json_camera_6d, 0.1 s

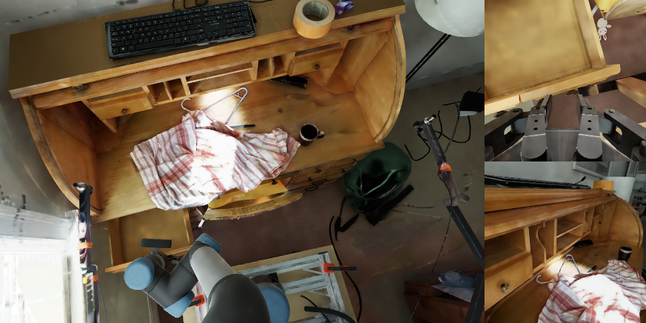R -283 355 1000, -3 20 98, 100 5 2, 31. Camera 1260, 0 -33 -94
{"arm": {"position": [-0.283, 0.355, 1.000], "rotation": [0.047, -0.979, 0.200, 0.998, 0.053, 0.023], "gripper": 0.031}}

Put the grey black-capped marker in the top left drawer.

{"arm": {"position": [-0.271, 0.338, 0.989], "rotation": [0.098, -0.971, 0.216, 0.995, 0.099, -0.003], "gripper": 0.031}}
